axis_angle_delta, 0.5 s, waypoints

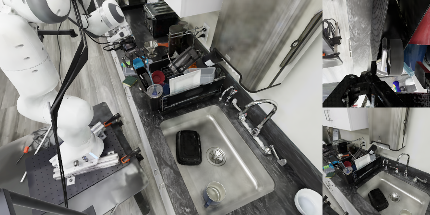R 410 184 223, 8 -65 -75, 99 -7 16, 60. Camera 120 -489 841, 32 51 -80, 85 -53 0

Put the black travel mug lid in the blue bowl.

position: 0.0 -2.4 -2.9; rotation: 0.29 0.84 -0.47 2.5; gripper: 6.0
